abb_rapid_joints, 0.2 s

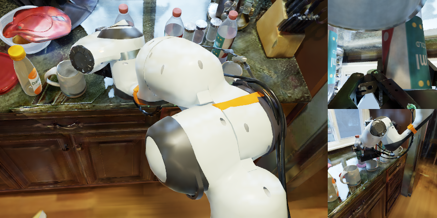R joints 25 26 5 -99 -89 144 110, 735 308 348, 83 -18 -53, 21 98 0, 62. Camera -27 197 1091, 54 -4 -84, 7 -99 9
MoveAbsJ [24.6,25.7,4.6,-99.2,-89.2,144.0,109.8], vmax, fine, tool0;
g_MoveTo 62.4;

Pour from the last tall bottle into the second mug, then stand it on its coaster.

MoveAbsJ [24.6,26.1,4.5,-99.2,-89.7,143.9,110.3], vmax, fine, tool0;
g_MoveTo 21.6;
